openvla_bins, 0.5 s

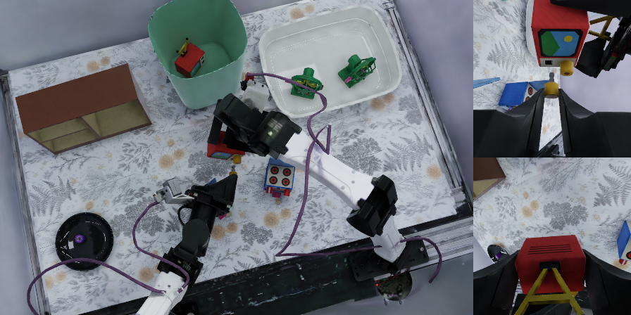R -21 -45 1231, -31 -16 94, 92 20 34, 77. L -19 51 1221, 24 -89 38, 38 -28 -88, 17. Camera 1387, 0 -23 -97

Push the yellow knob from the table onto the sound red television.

128 128 128 128 128 128 101 129 124 130 128 128 128 0
